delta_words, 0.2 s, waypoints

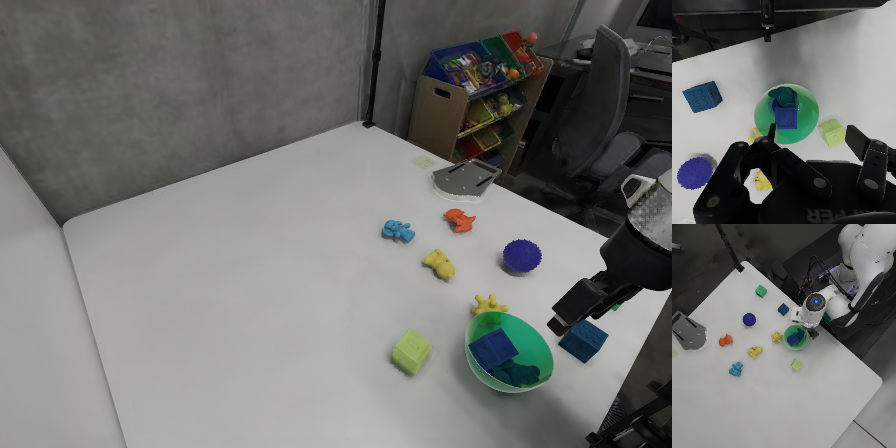R 341 401 256, -13 99 -1, -91 -13 -40, 81. Camera 641, 1 66 75, 100 -2 0

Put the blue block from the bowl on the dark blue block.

R left 10 down 90 away 33 tipnear 1 ccw 1 close 1
